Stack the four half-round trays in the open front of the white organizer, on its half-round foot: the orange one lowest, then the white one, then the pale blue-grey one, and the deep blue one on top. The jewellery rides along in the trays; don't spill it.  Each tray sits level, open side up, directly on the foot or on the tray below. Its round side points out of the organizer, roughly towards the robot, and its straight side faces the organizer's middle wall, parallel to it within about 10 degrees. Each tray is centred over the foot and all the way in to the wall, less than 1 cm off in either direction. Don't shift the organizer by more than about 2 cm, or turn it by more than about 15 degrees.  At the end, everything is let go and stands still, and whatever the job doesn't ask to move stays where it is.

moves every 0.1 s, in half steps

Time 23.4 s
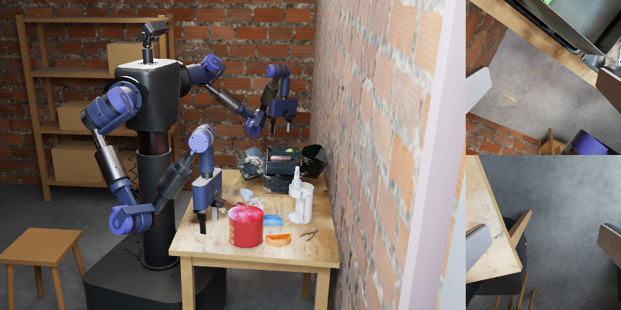C520 R479682579502600500466501406090e426673574 L558670806495600502413496451090e531660846

R498504494e492500495
R488516477498502500500e470502480
R478526454498506500500e441500459
R467532435496508498500e414492441
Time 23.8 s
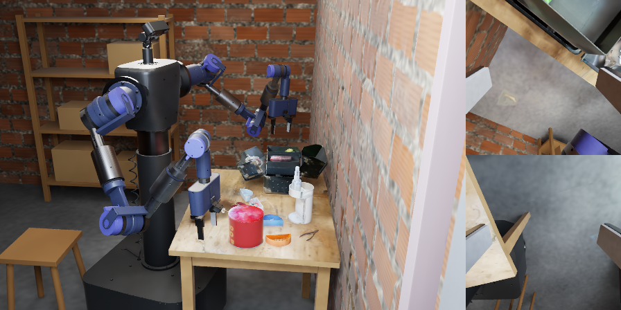C520 R477685573505600499463501407090e417672568 L558670806495600502413497451090e531660846

R460534421496508496500e391482427
R451530410496510496500e374464418
R447520405494510496500e365442411
R447506409494510494500e363416409
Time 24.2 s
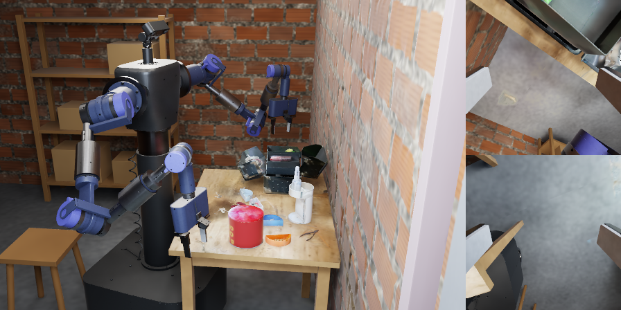C520 R469689554511599496456502410090e392662551 L558670806495600502413496451090e531660846

R452488420496508494500e369388411
R463472437500506494500e386364417
R477460458503504492500e408344426
R493452483504502494500e435332437
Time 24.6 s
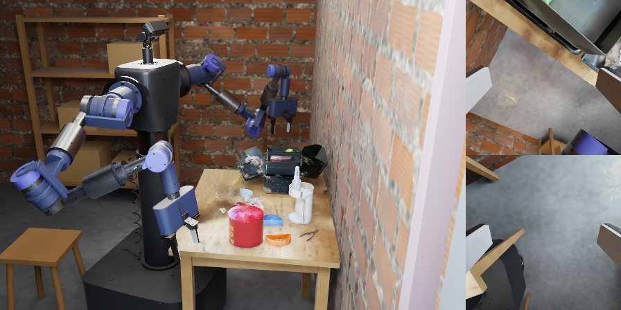C520 R464681543519598498452507413090e370633535 L558670806495600502413496451090e531660846

R511450509508502497500e470326447
R528452532510502497500e499330460
R536458555514500499500e524342472
R540470571516500501500e543360483
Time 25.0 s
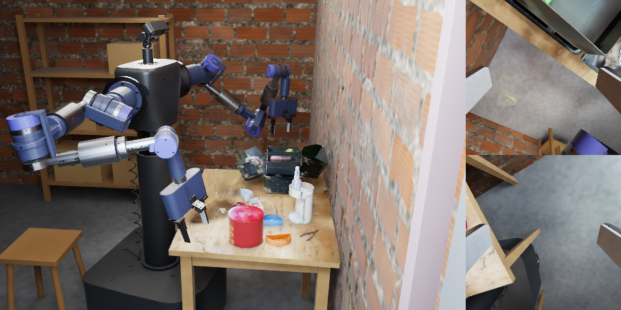C520 R473670552524597508451519415090e370599526 L558670806495600502413496451090e531660846

R542482578516500501500e557382493
R534498579516500505500e562406497
R529496569514502505500e558430501
R520502552512500505500e546454504
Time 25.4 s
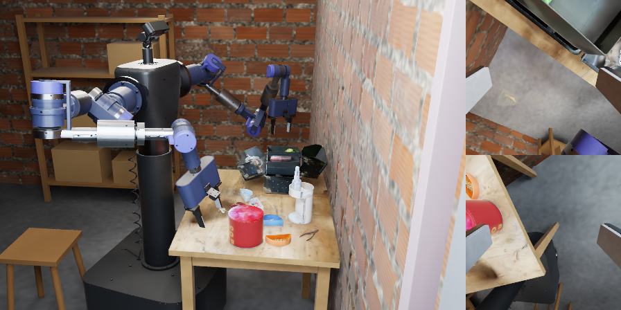C520 R481667569523595519450529418090e381580526 L558670806495600502413496451090e531660846

R508506529506500504500e528474502
R497508510e510490501
R494506500
R494504498
